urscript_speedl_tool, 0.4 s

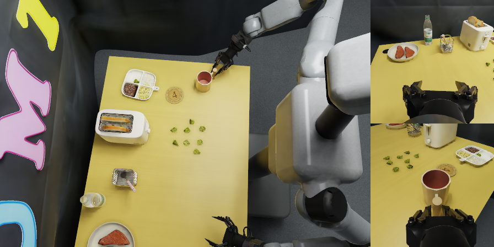R 148 1323 667, -54 71 -45, -64 0 77, 29. L 95 1196 -93, -75 60 29, 34 -3 94, 89. Camera 1391, 0 96 28, 100 0 0

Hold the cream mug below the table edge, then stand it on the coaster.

speedl(in_tool([0.011, -0.003, -0.019, -0.01, 0.00, 0.00]), a=5) # right
rq_move(255) # right
speedl(in_tool([0.000, 0.000, 0.000, 0.00, 0.00, 0.00]), a=5) # left
rq_move(0) # left
